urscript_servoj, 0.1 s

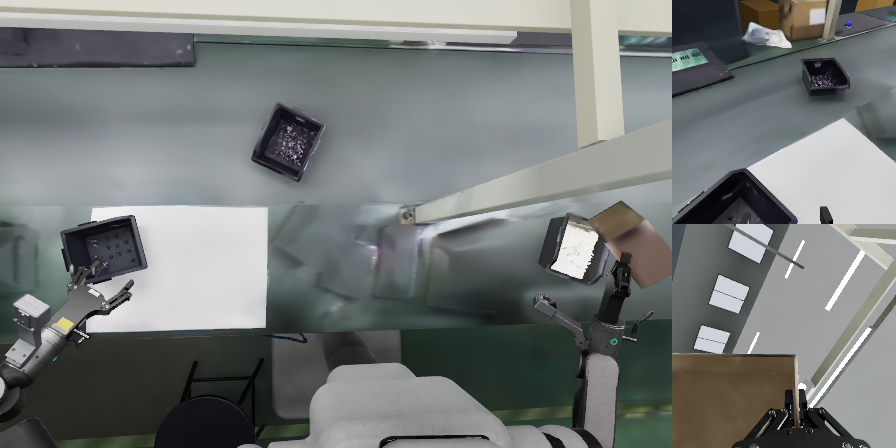R joints -58 25 38 -105 -70 -3 -50, 282 -494 273, 93 -4 37, -31 45 84, 3. L joints 63 46 -57 -91 -40 4 -66, 258 519 151, 69 -43 -58, -51 -86 2, 70. Camera 304 150 1016, 6 -10 -99, -2 -100 10
servoj([-1.0169, 0.4311, 0.6678, -1.8340, -1.2193, -0.0516, -0.8776]) # right
rq_move(242) # right
servoj([1.1031, 0.8095, -0.9994, -1.5822, -0.6939, 0.0704, -1.1517]) # left
rq_move(0) # left

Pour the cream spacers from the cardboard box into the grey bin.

servoj([-1.0115, 0.5246, 0.7114, -1.9336, -0.9991, -0.1846, -0.6485]) # right
rq_move(255) # right
